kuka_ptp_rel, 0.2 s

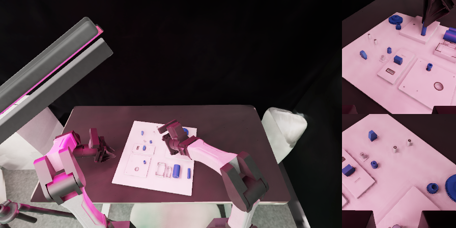R joints 34 102 67 -13 0 0, 368 -6 68, 55 36 -75, 55 -84 0, 13. L joints 28 111 76 -65 61 101, 347 286 76, 33 -82 -48, -93 -38 0, 28. Camera -89 2 882, 65 -1 -76, -3 -100 -1

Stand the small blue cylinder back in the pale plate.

R: PTP_REL {A1 -0.11, A2 0.07, A3 -0.03, A4 0.07, A5 -0.07, A6 -0.08}
R: GRIP(0.0)
L: GRIP(28.6)
